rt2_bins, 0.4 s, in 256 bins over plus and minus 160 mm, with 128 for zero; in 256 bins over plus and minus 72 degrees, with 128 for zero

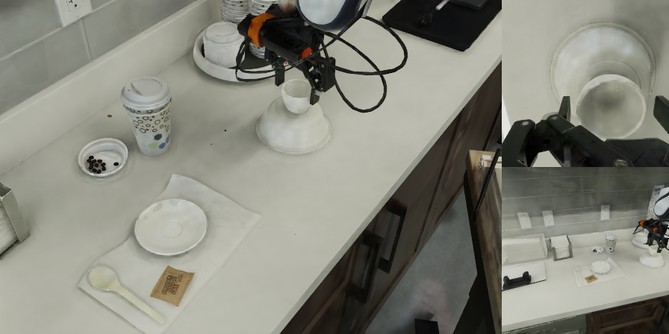R 464 -218 92, 0 -1 -100, 83 -55 0, 80. Camera 407 663 754, 12 -70 -70, -99 -16 0

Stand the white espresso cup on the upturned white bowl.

0 127 128 130 128 128 128 1
